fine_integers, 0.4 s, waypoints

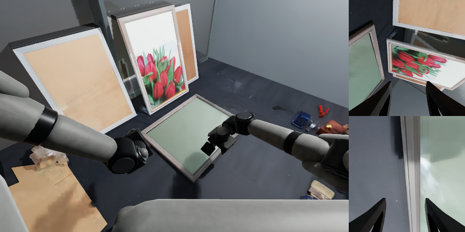R 501 -145 80, -2 -5 -100, 75 66 -5, 47. L 445 199 253, 87 25 -42, 28 44 85, 41. Base. Camera 64 60 750, 69 0 -72, 0 -100 0
50116,-14533,8023,12889,28627,-842,4694,44481,19890,25320,9666,19015,9249,4141,0,0,0

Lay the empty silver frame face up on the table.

50112,-14553,8009,12877,28622,-846,4764,44465,19906,25312,9689,19027,9253,4174,1021,-1696,292
